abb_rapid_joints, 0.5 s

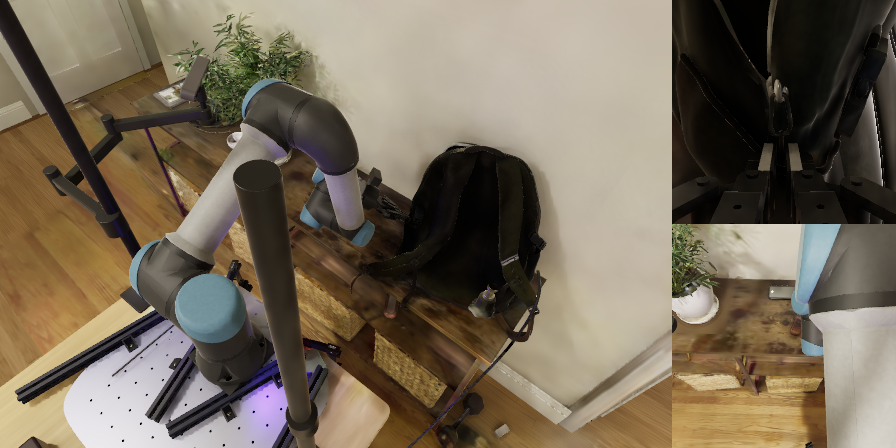R joints -178 -28 104 -204 -147 20, 630 -54 436, 36 -82 -44, -73 -54 42, 6. Camera -146 -414 1378, 50 41 -76, 63 -78 0
MoveAbsJ [-178.4,-27.8,104.4,-204.0,-146.6,19.7], vmax, fine, tool0;
g_MoveTo 5.5;

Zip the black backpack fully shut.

MoveAbsJ [-177.4,-32.3,105.6,-201.1,-143.8,25.9], vmax, fine, tool0;
g_MoveTo 0.0;
